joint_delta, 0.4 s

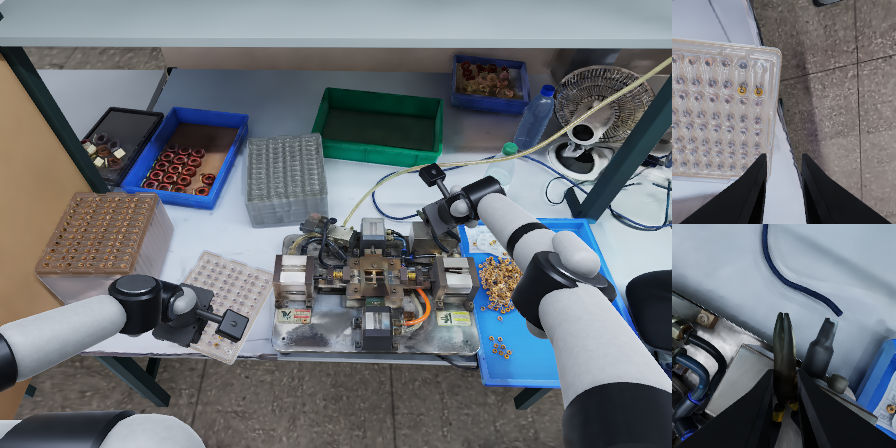R joints -59 12 -58 -31 49 32 -24, 630 -180 122, 44 25 -86, 49 -87 -1, 15. L joints -54 78 -76 -118 -16 20 -57, 341 294 139, 1 5 -100, -97 24 0, 22. Camera 19 29 877, 62 1 -78, 1 -100 0

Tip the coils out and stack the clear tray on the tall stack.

R478546458430564523525485 L522495526576467407509500
